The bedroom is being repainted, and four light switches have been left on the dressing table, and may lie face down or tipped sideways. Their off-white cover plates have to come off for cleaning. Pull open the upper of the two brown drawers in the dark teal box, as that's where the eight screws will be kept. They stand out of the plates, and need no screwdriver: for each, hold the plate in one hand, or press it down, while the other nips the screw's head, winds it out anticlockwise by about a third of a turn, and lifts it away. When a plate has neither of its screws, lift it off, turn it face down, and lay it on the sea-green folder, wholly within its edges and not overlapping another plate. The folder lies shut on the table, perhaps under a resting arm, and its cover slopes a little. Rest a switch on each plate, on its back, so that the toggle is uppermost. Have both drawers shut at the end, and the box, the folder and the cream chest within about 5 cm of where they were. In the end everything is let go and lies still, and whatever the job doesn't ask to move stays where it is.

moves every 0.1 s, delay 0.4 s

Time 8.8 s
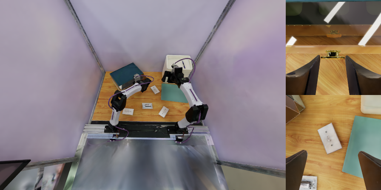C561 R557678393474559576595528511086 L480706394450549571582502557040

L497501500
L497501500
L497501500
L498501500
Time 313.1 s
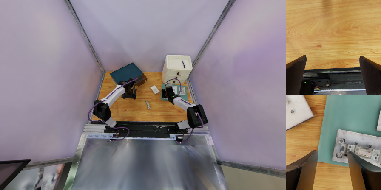C561 R559721375496566575600499506050 L466706353502597523599501489086

R468495476500501500500
R468494478500501501500
R467492480501501501500
R465490483501501501500
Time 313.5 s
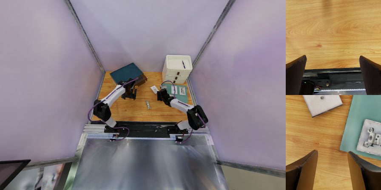C561 R545721367491567574599499513050 L466706353502597523599501489086

R463490485501501501500
R465492486501501501500
R471494488501502501500
R476494490501502501500
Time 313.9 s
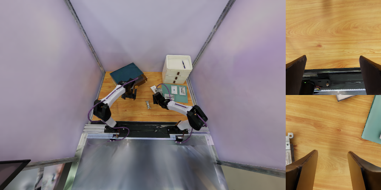C561 R533722358487568572598499518050 L466706353502597523599501489086

R480493493
R483492496501503501500
R488492498501503501500
R491494500501503500500
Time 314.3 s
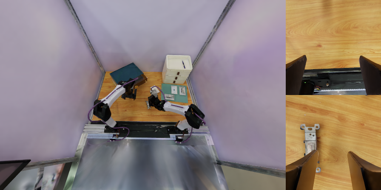C561 R522722353484569571597499523050 L466706353502597523599501489086

R493496500501503500500
R492498500
R492498500
R491498500502502501500
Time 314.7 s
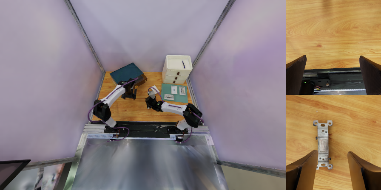C561 R518722351483569570597500523050 L466706353502597523599501489086

R491496501502502501500
R492494503503502501500
R494493504503502502500
R494491506503503502500
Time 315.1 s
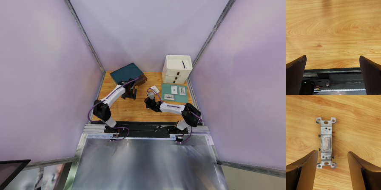C561 R516724349484570570597499524050 L466706353502597523599501489086

R495490506503503502500
R495490506503503503500
R495490506503503502500
R495491505503502502500
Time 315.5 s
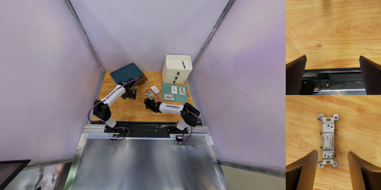C561 R516725348484571569597498524050 L466706353502597523599501489086

R497494503
R499498501
hold
hold
R498502502
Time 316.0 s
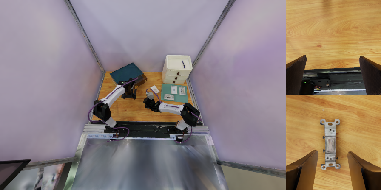C561 R514723350484568571597499522050 L466706353502597523599501489086

R497503505
R495504508
R493503510
R495506509
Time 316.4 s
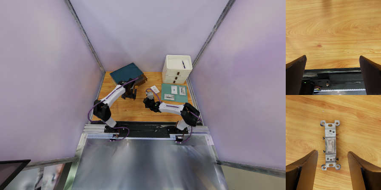C561 R514722350485568572598499522050 L466706353502597523599501489086

R497511507
R499517505
R501522503
R504525501
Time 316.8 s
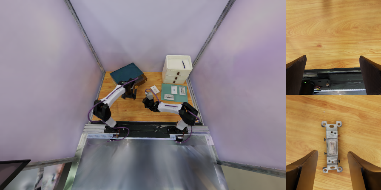C561 R513725351485568571598499522050 L466706353502597523599501489086

R506526500
R506521500
R506517500
R506512500
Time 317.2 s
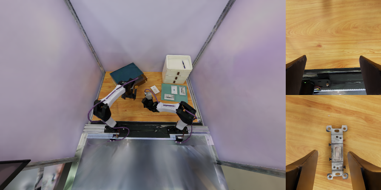C561 R511727352484567572598500522050 L466706353502597523599501489086

R507510499
R507509499
R508509498
R509509498498499498500
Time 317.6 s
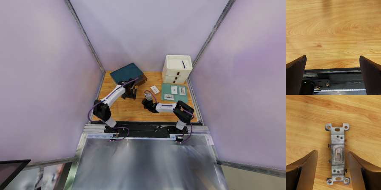C561 R511732352484567572598500522050 L466706353502597523599501489086

R509510498498499498500
R508508498498499498460
R505505499498499499460
R500502499499499500470
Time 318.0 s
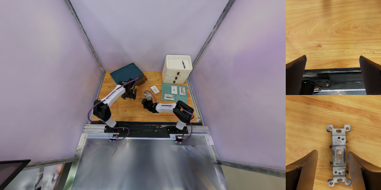C561 R510732352483567573598501522050 L466706353502597523599501489086

R499501499499499500488
R499501498499499500488
R499501499499499500488
R499496499
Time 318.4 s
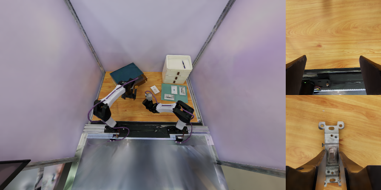C561 R513734352484568572598499522021 L466706353502597523599501489086

R499491499
R500485499
R500480499
R500473499
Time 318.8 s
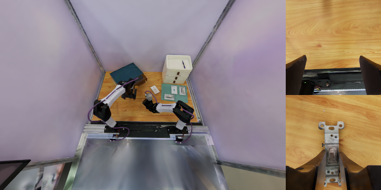C561 R512734352484568572598499522021 L466706353502597523599501489086

R499467500
R497468502
R496471504502501503490
R497477503502501502490
R497481503502501502490
R495480505503501503490
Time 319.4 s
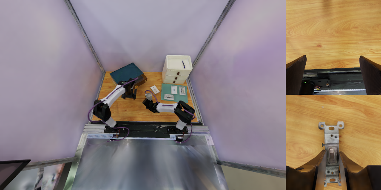C561 R513732351485570570597498523021 L466706353502597523599501489086

R494479505503501504490
R494480505504501504490
R497485504503501503490
R500494502
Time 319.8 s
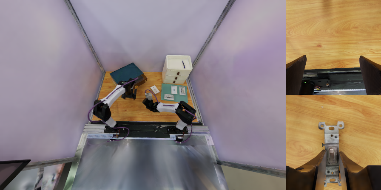C561 R514730351486571569597497523021 L466706353502597523599501489086

R502501501
R502503500
R502502501
R501502501
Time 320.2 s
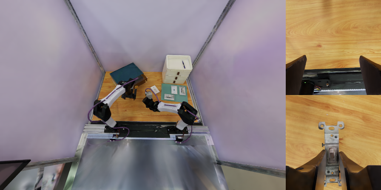C561 R512725352482568571597501523021 L466706353502597523599501489086

R502502501
R501502500
R501502500
R501502500
R501503500
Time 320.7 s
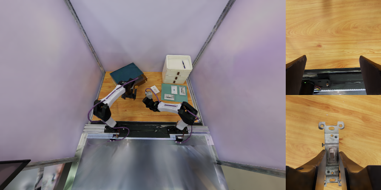C561 R512725352483568571597501523021 L466706353502597523599501489086

R500503500
R500491500500501499490
R500479500500502499490
R512472507500504500490
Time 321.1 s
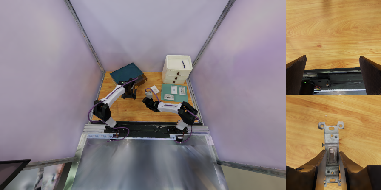C561 R512725352484568572597500522021 L466706353502597523599501489086

R523469513501505501490
R530473514501505501490
R537479518501505500490
R537488517500503500490
R539495518499502500490
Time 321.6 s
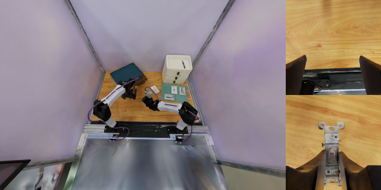C561 R514720354486568572598499520021 L466706353502597523599501489086

R528500510
R526502508498498500490
R525502510499497501490
R531502515500498502490
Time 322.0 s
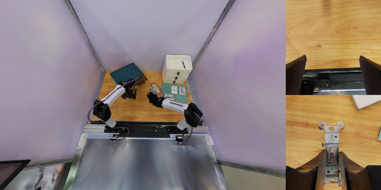C561 R526714362494566575600499509021 L466706353502597523599501489086

R524500513501498503490
R522498514502497503490
R520498515502496503490
R527498519502497504490
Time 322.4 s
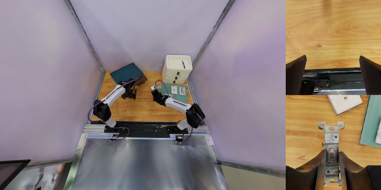C561 R538715366499567574600497505021 L466706353502597523599501489086

R522498515502498504490
R520497515502497504490
R519497516503496503490
R525497520503497503490
